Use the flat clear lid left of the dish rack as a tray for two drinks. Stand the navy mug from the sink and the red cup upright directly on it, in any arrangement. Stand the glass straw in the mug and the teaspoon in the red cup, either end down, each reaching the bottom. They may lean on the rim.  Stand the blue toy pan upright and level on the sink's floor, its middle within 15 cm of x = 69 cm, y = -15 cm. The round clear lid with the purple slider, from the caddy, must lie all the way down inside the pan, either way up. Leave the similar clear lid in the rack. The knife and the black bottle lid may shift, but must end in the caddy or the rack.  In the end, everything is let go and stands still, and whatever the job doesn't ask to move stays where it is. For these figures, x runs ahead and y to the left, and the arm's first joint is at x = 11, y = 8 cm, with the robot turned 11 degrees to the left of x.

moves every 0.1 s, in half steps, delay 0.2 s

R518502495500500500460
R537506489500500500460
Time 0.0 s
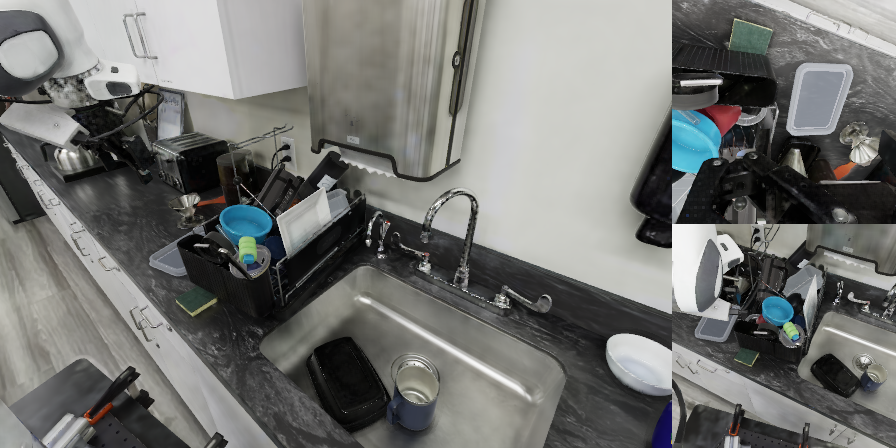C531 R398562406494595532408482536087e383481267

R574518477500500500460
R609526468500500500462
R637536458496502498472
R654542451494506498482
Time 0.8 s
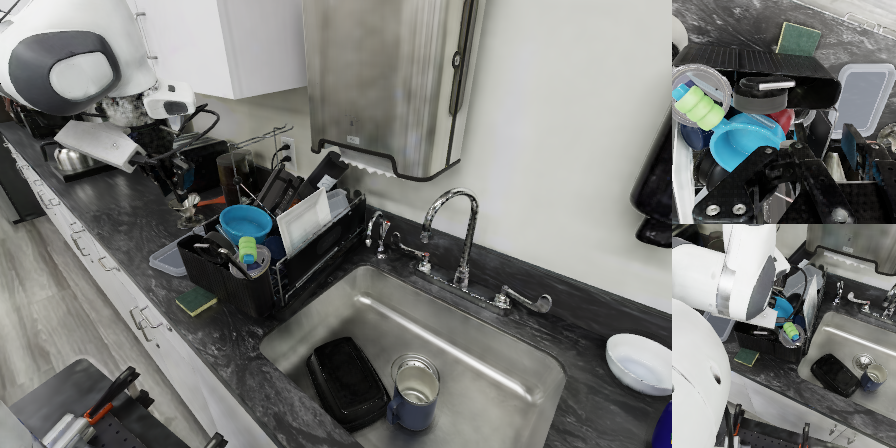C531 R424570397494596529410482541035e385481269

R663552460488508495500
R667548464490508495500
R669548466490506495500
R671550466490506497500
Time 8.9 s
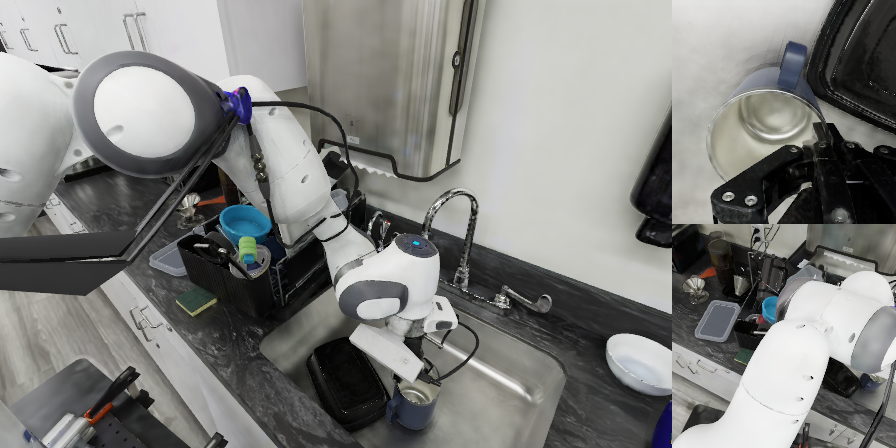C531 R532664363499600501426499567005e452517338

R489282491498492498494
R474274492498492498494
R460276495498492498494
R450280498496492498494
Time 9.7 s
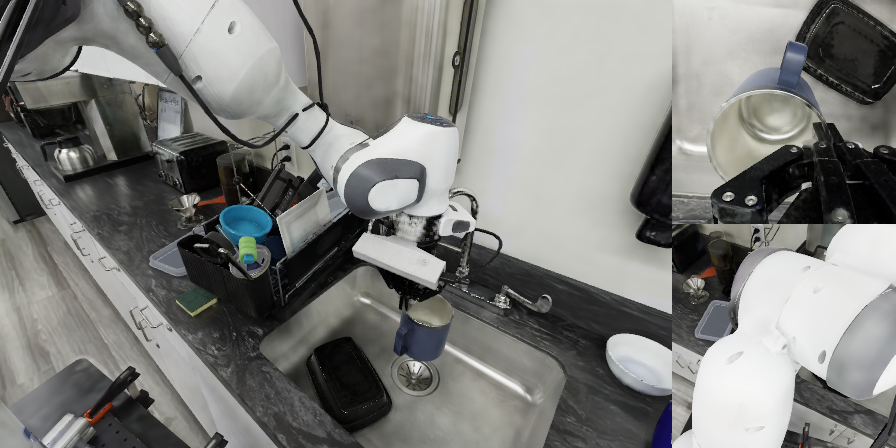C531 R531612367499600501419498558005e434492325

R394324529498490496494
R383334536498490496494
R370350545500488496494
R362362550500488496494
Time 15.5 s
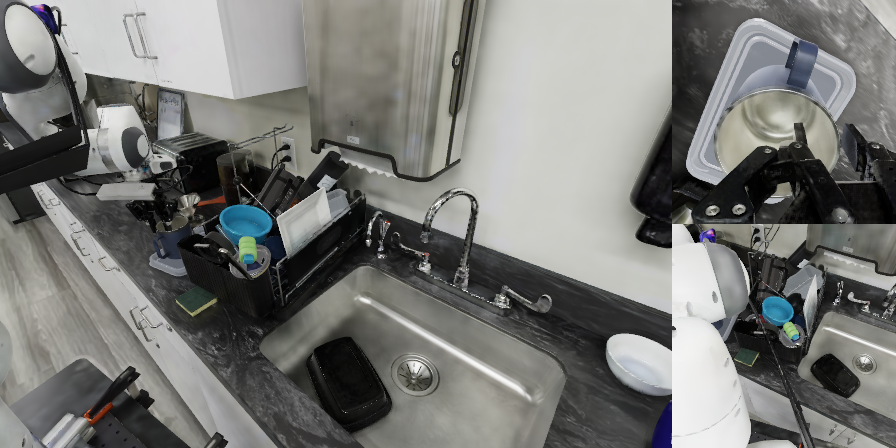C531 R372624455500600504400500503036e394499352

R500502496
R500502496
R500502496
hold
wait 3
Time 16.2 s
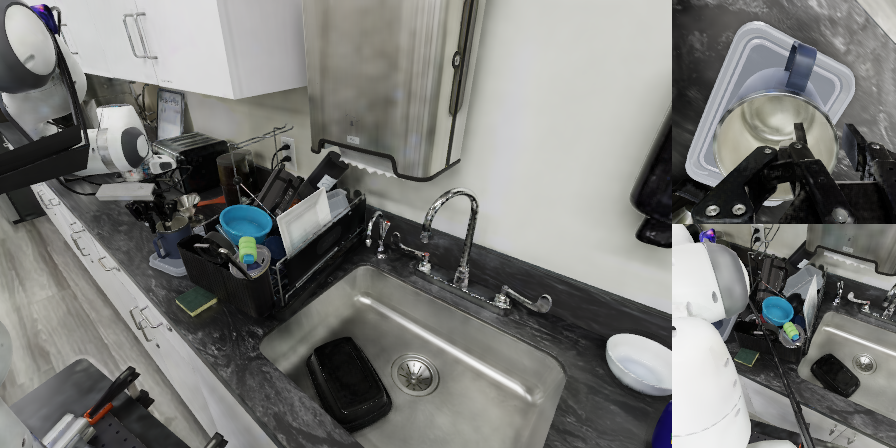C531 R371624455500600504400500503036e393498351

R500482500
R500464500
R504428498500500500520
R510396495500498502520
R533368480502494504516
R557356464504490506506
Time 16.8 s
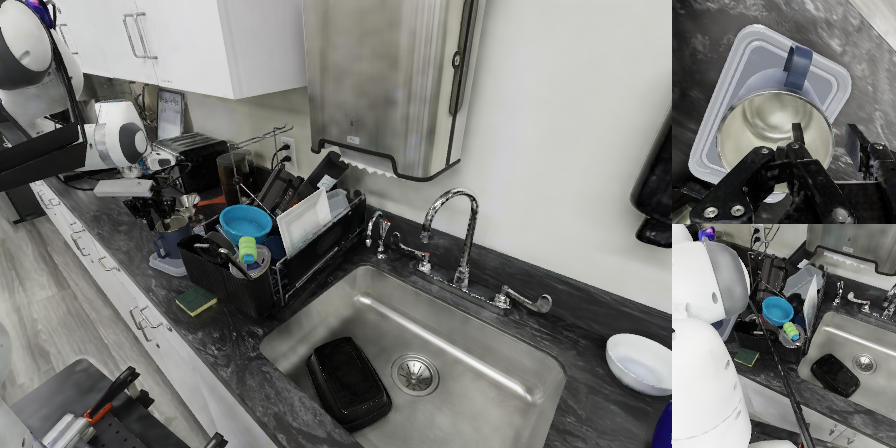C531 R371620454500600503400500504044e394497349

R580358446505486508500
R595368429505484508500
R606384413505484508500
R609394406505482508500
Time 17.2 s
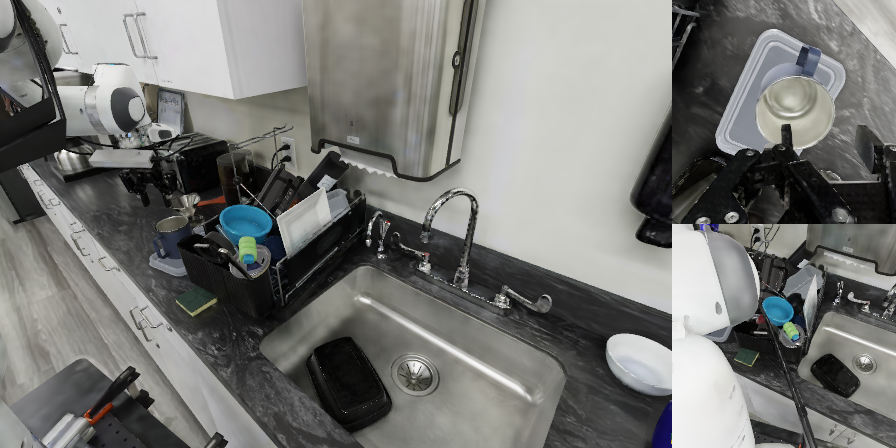C531 R379600452496600504400496501056e396489338

R615412400505482508500
R620422398505482508500
R628440395507484509500
R632452395507484509500
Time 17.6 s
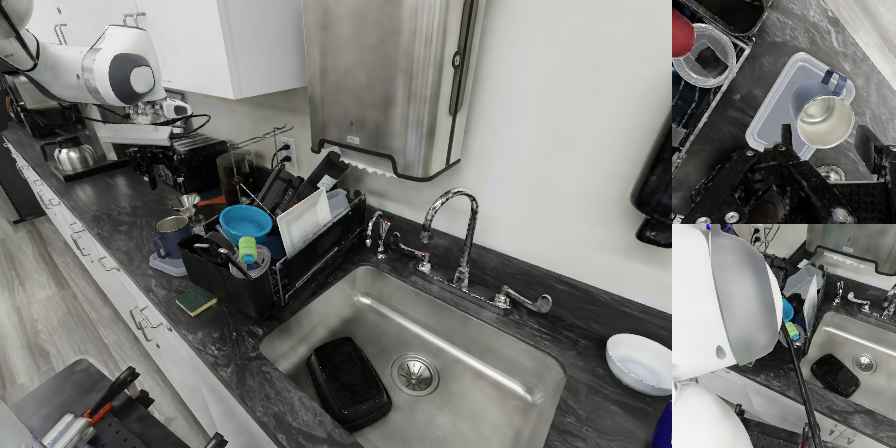C531 R395584440491599505401491495056e398481322

R634468395507484509500
R634478395507484509500
R632490397507484509500
R632496399507484509500
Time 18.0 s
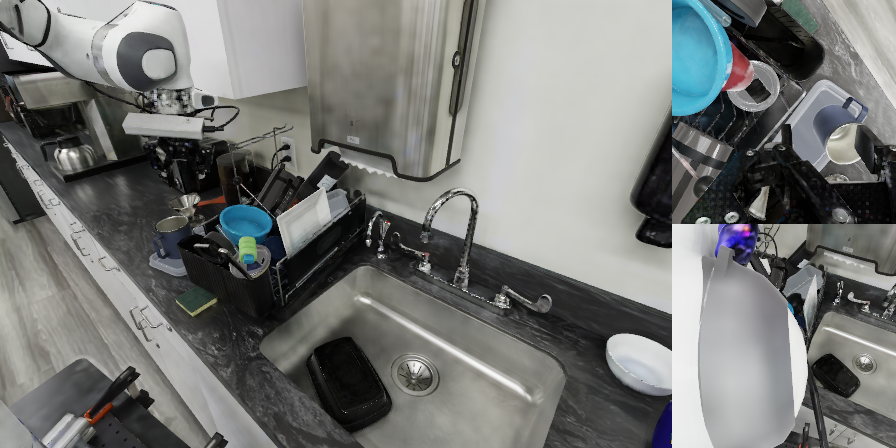C531 R415577425486599506402486488056e397477309

R629502401509484509500
R629506403509482511500
R623512410509482511500
R616516416509484509500
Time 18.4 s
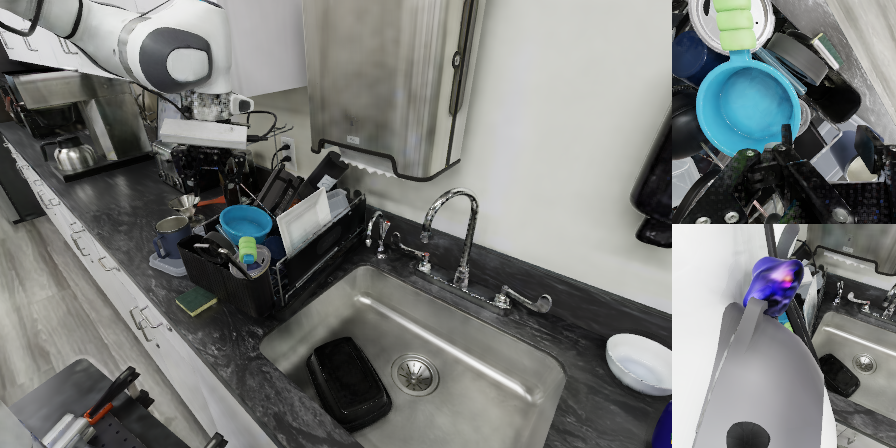C531 R435577410480598507403482482056e398476302

R595524435508486507500
R578532449506490504500
R550534473506492502500
R531536490504492502500
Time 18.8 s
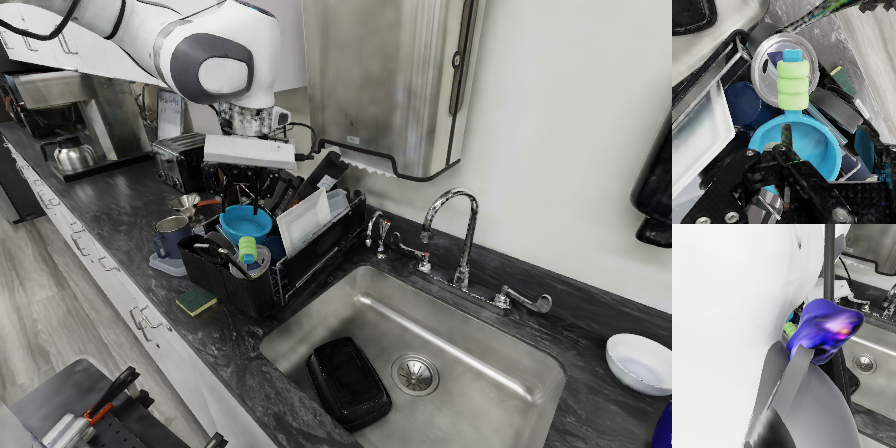C531 R452579397475597508406478476056e401476300

R520526501504494500500
R516518507504496498500
R517510509504496496500
R517506511506498496500
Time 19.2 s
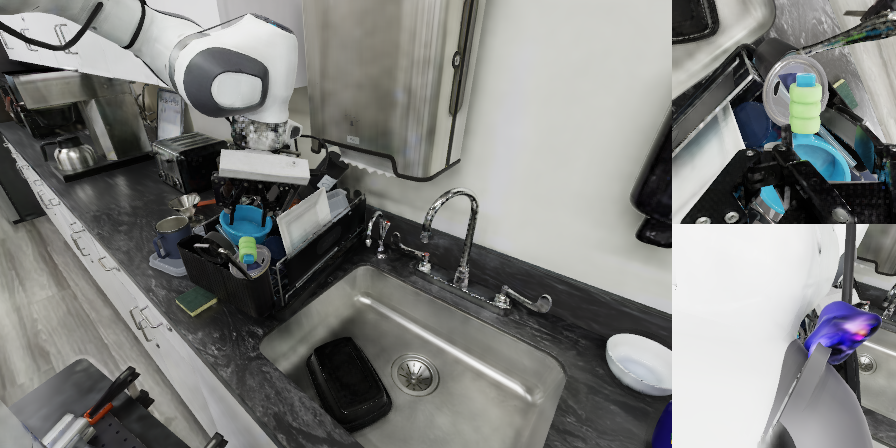C531 R455583393473596507407475474056e402476301

R517504511506498496500
R517504511506498496500
R517504509504498496500
R514504507
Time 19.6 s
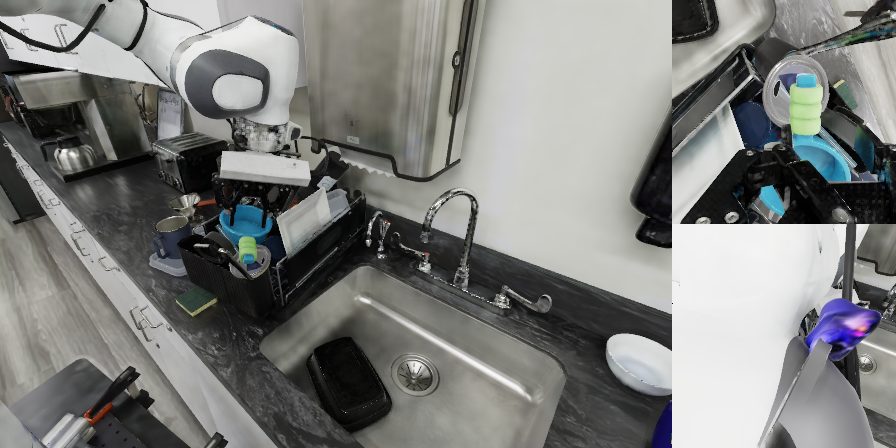C531 R455584393473596507407475473056e402476301

R508504507
R504502504
R502500504
hold
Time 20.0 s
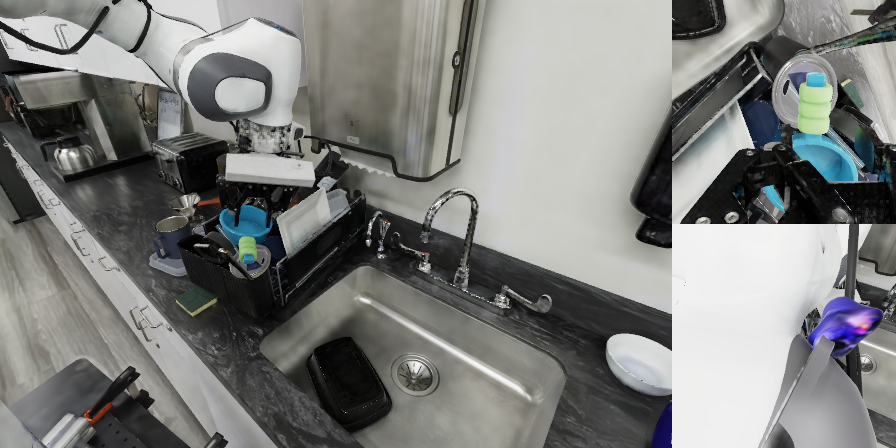C531 R457584394474596509407477472056e403476302

R500496502
R500496502
R500496502
hold
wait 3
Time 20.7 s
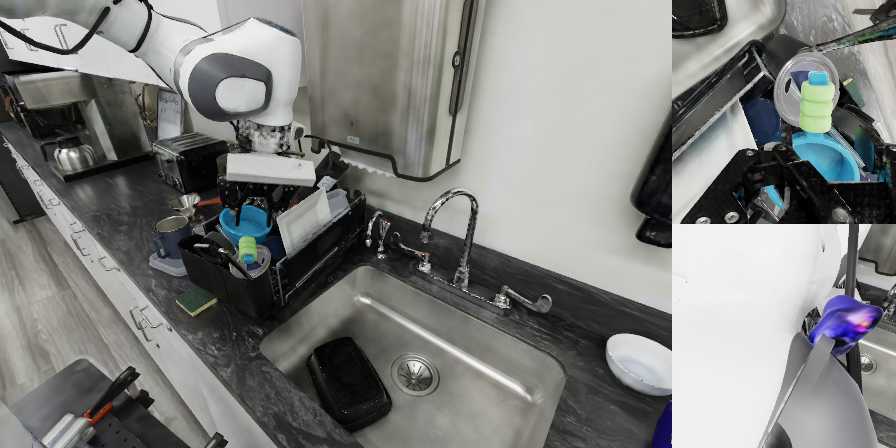C531 R457584394474596509407478472056e403476302

hold
R494514500
R488528501
R484544503
R482554505
R482556503
R484550501
R486542499
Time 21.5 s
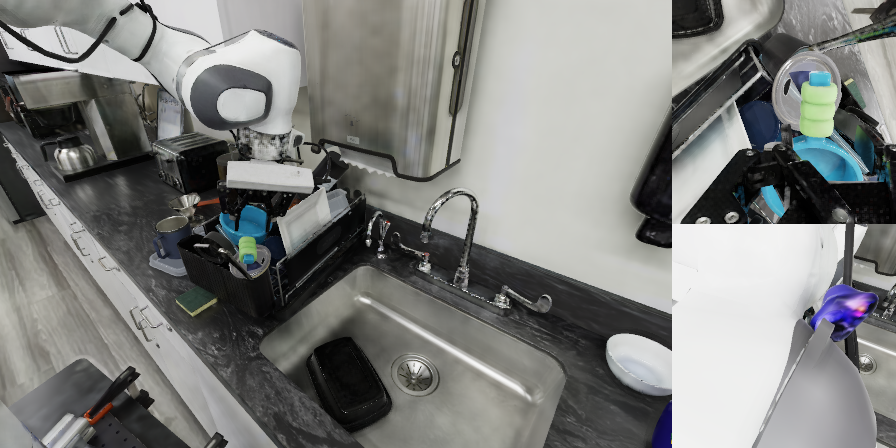C531 R456589395473596508407476472056e404477304

R488534499
R488528499
R488526499
R490520497
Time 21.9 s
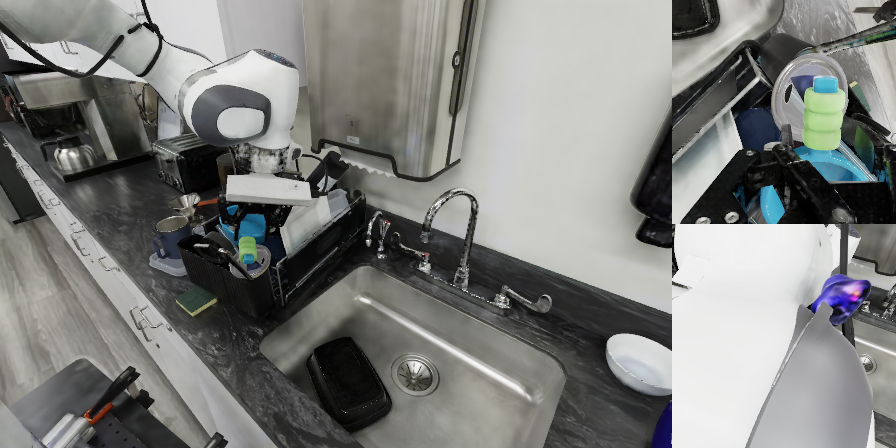C531 R455594396473596508407476472056e405477306

R490522497
R490522497
R490520499
R490516499
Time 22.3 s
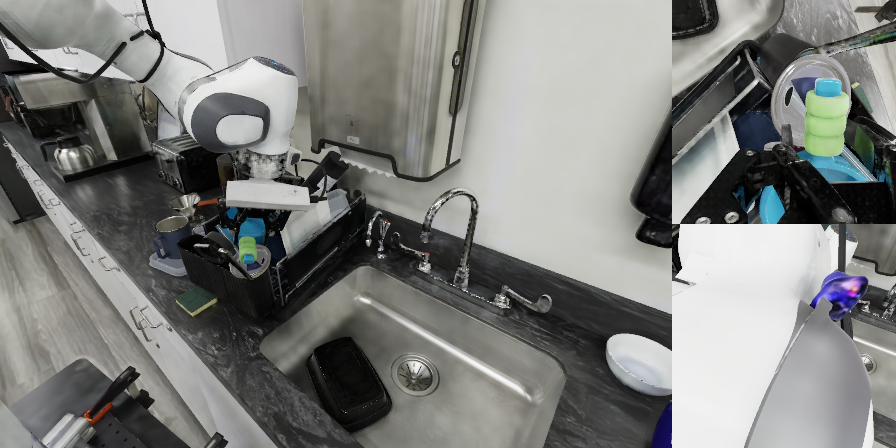C531 R454597396473596508407476473055e406477307

R492512497
R494510498
R494508498
R494506496502500498460
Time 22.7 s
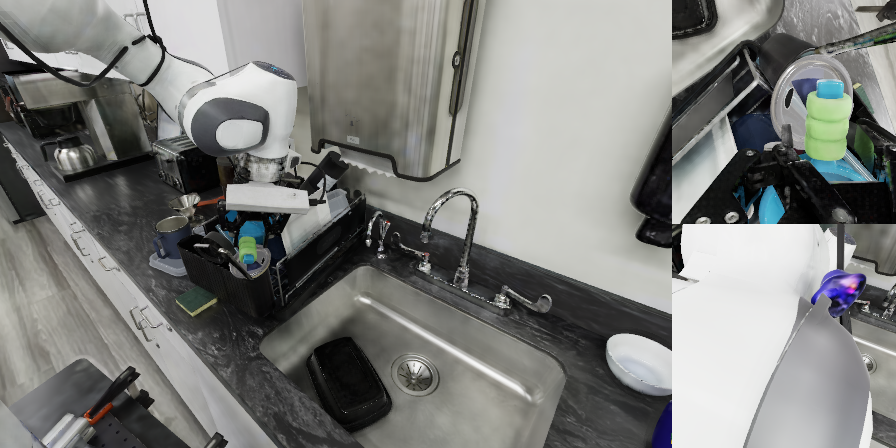C531 R454598396473596508407476472055e406477308

R496502496502500498460
R498498496502500498460
R500496496502500500460
R502494496502500500465
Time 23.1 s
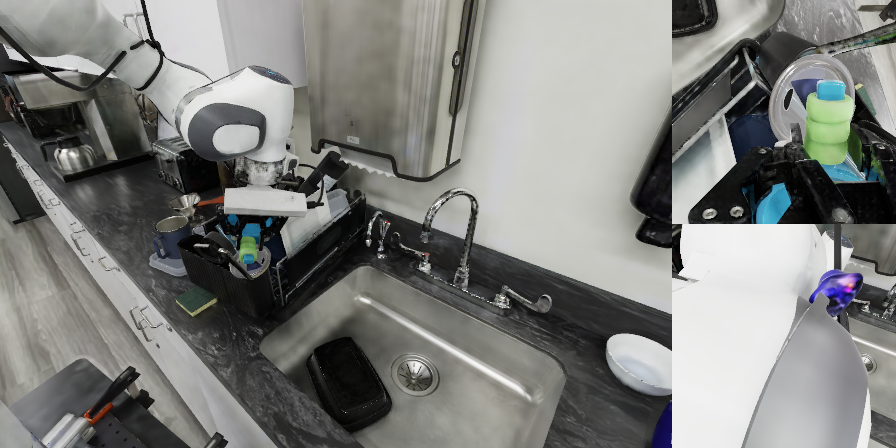C531 R453599396474596508407477472038e406477308

R502494496500500500465
R500494498500500500465
R498496500
hold
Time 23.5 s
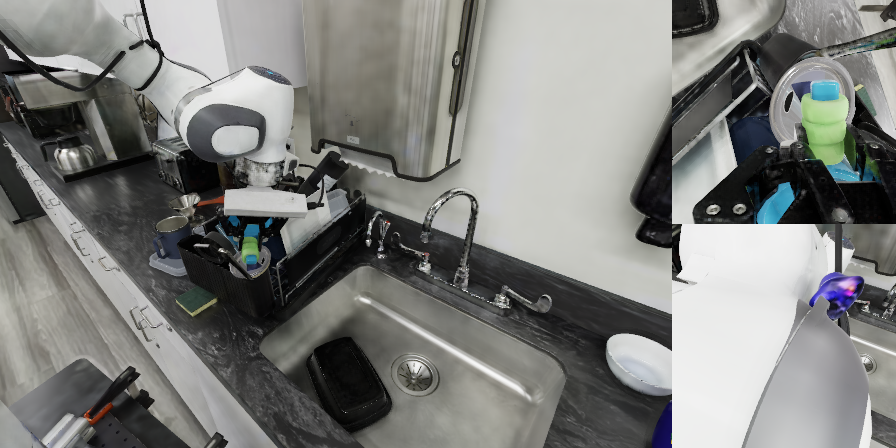C531 R453599396474596509407477472034e405477307

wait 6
R504486500
R508470503
R512454505
R514440505
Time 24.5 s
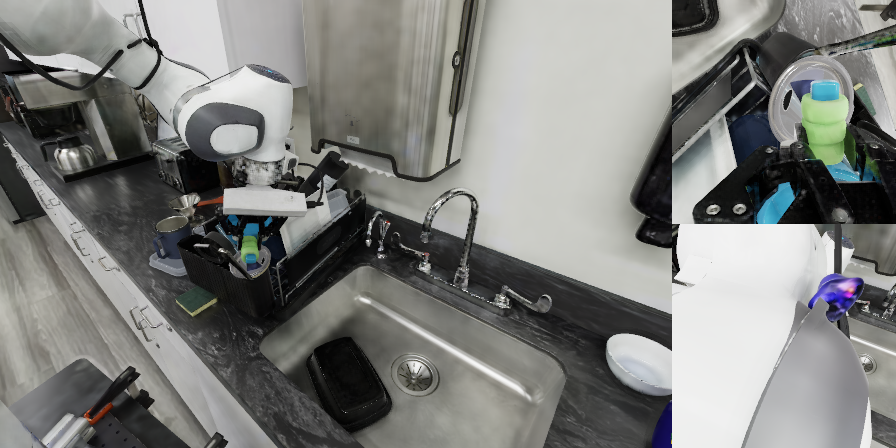C531 R453599396474596509407478472034e405477307

R514420503
R514406501
R509380483494506498490
R505360464494508496490
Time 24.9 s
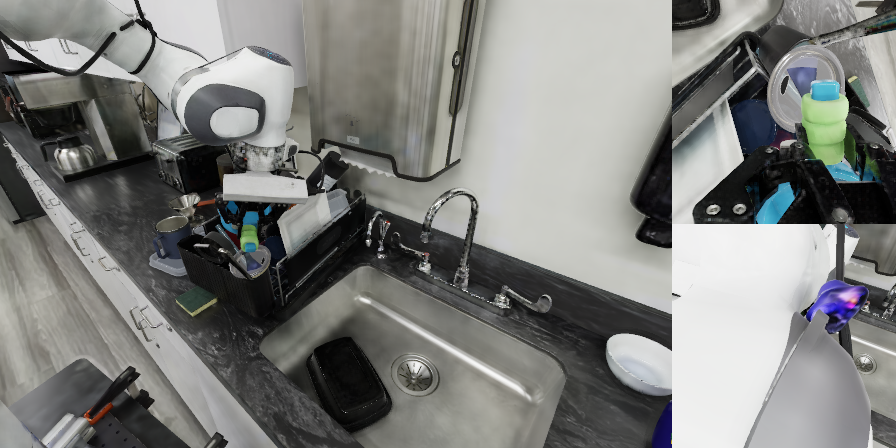C531 R453591397474596511407478471034e403477304

R529362432494512494490
R553370408494514494490
R586400388492518493490
R611424382491522491490
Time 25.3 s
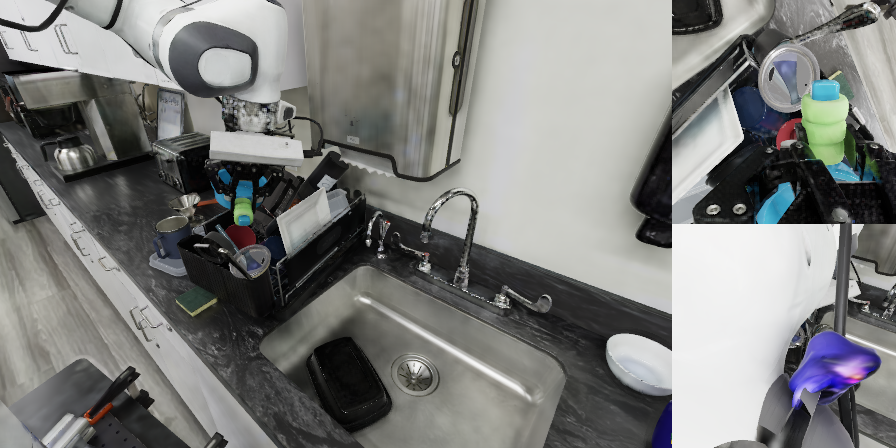C531 R455573392475596510406479474034e399476296

R627452385491522491490
R634468391488522493490
R638480398488518493490
R643486402490516495490
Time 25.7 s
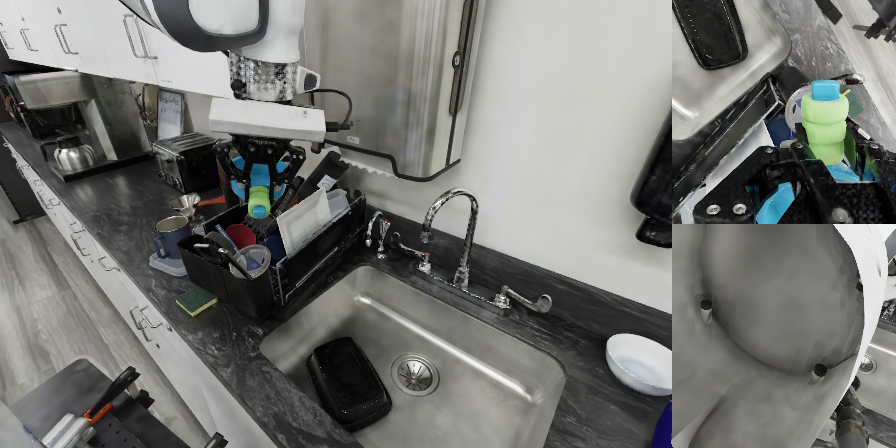C531 R470561375481598511403483484034e395476287

R649492404490512495490
R653500407488512495490
R655514407488512495490
R655526409488512495490
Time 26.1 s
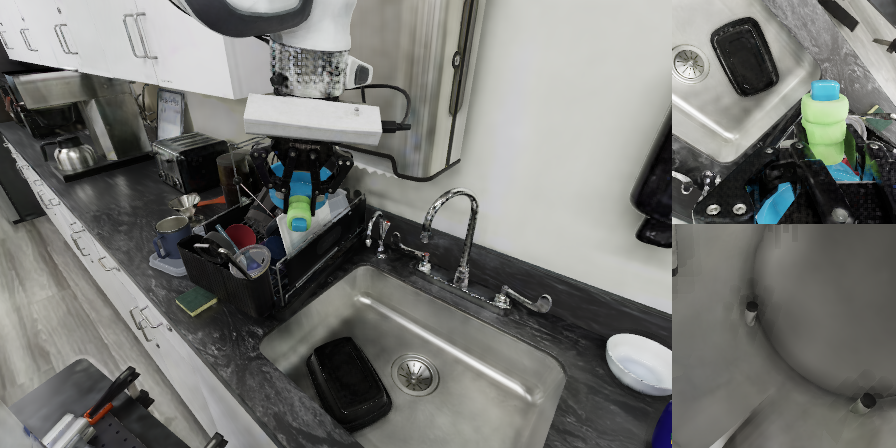C531 R489559359486598511401487494034e398476288

R655548413488512495490
R656566417488512493490
R650592426489514491490
R641610434489514491490
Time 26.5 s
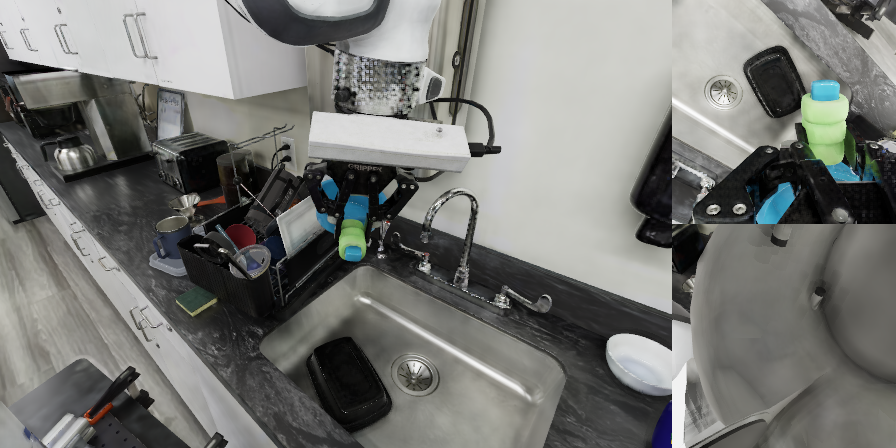C531 R508562344489599509401488502034e406477293

R624630445491516491490
R612642452491516491490
R597652461491518489490
R587660466491518489490
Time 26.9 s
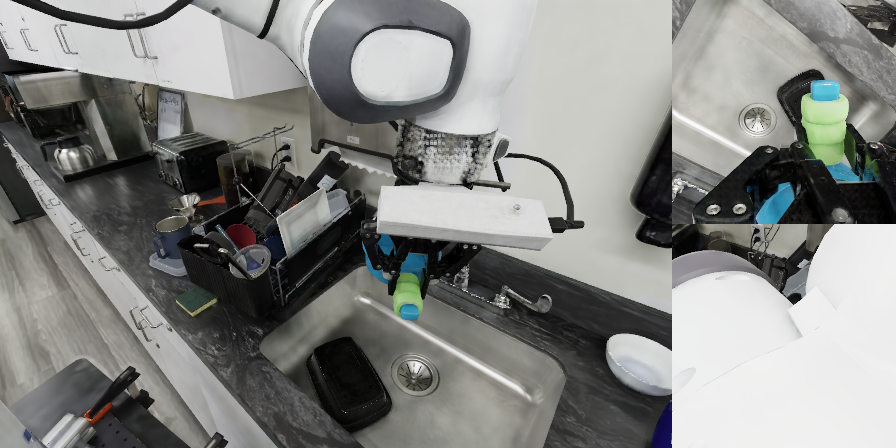C531 R525578333493600506401492511034e417479301

R570668473493518489490
R560674474493518489490
R550676479493516489490
R541678483493516489490
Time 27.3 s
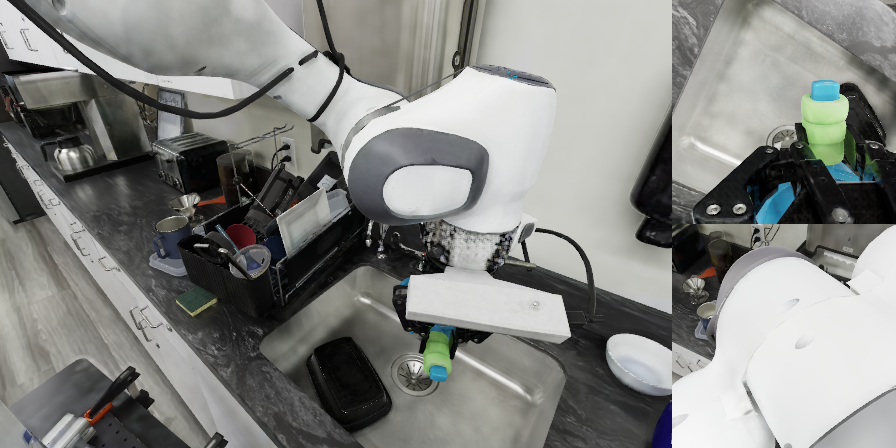C531 R535601328497600503402497521034e429485310

R535678488493514489490
R531680492493514489490
R526678496495512490490
R522678498495512490490
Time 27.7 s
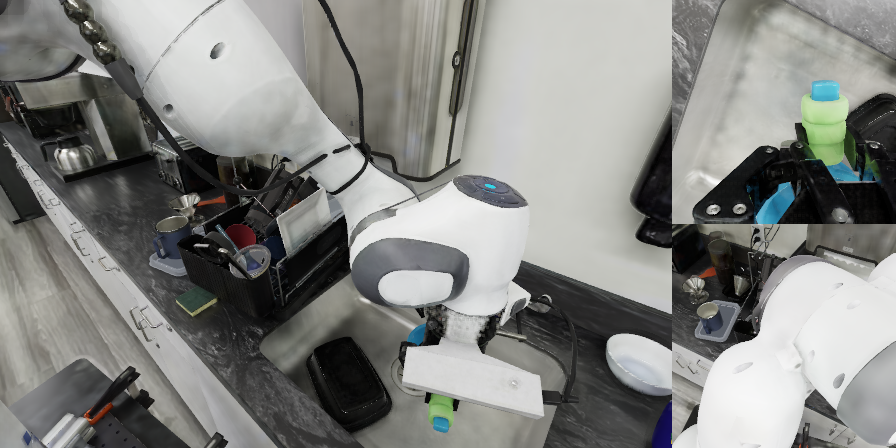C531 R539626325501600500405501530034e440493318

R520662497495510492490
R522646498496508494490
R526626500496506494490
R530614502498504494490
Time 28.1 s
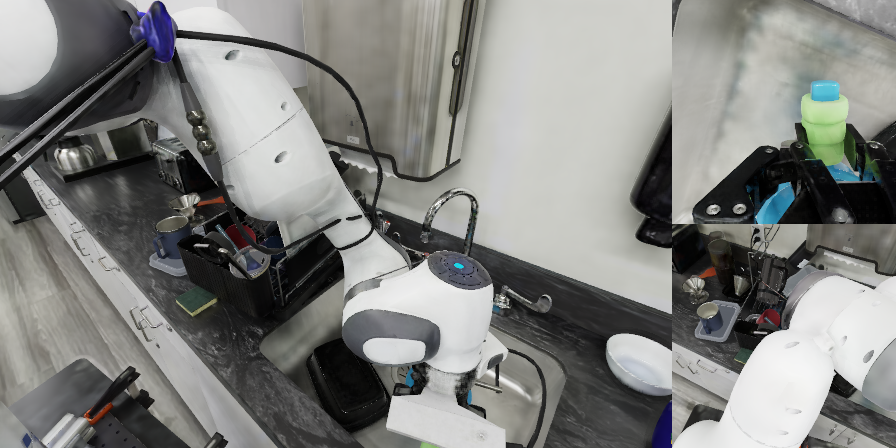C531 R538650324504600498407505536034e451505323

R530592502
R528578504
R528560504
R526548504
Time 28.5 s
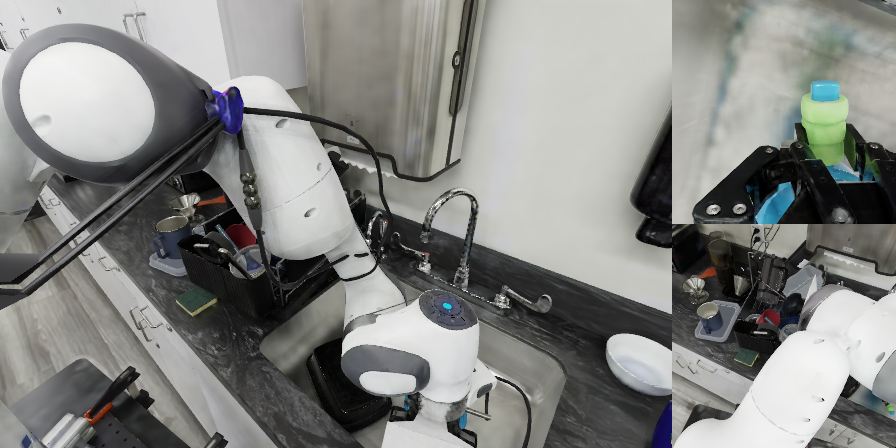C531 R539665324505600496408506538034e458515326

R524540504
R522536504
R520530503
R518524501
